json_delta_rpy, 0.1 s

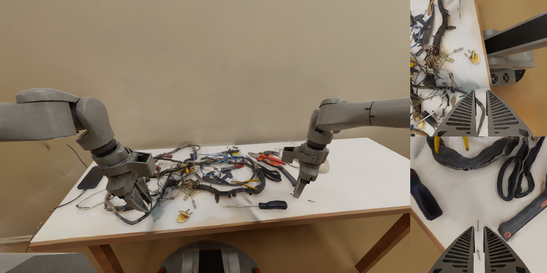R 251 -368 19, 0 -1 -100, 88 -48 1, 20. L 122 214 113, 9 -21 -97, -99 5 -11, 23. Base. Camera -237 24 576, 87 -1 -50, -1 -100 0

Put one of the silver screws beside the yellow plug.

{"right": {"position": {"x": 0.1, "y": 0.2, "z": -0.4}, "grip": 0.12}, "left": {"grip": 0.21}}
